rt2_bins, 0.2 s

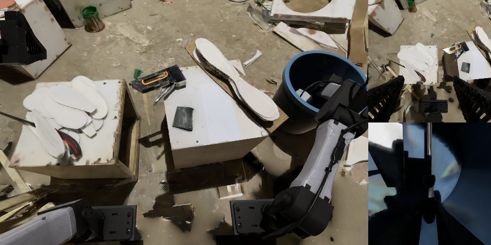R 415 -604 -258, 9 -29 -95, 51 -81 30, 24. L 274 274 307, 47 -1 -88, 1 -100 1, 94. Camera 43 7 545, 39 -3 -92, -4 -100 2

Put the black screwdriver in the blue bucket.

0 128 128 128 128 128 128 134 128 128 128 128 128 128 0
